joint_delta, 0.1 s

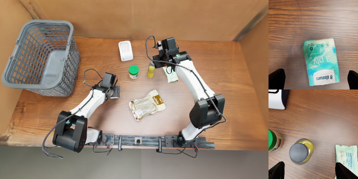R joints 18 102 90 -46 0 -1, 441 -102 207, 52 17 -83, 32 -95 0, 61. L joints -15 81 42 -29 -6 -15, 292 184 72, 38 0 -92, 0 -100 -1, 76. Camera -41 38 943, 37 0 -93, 2 -100 1

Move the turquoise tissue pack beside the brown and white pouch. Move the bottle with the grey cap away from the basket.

R504501500503495499499 L500500500498501504500
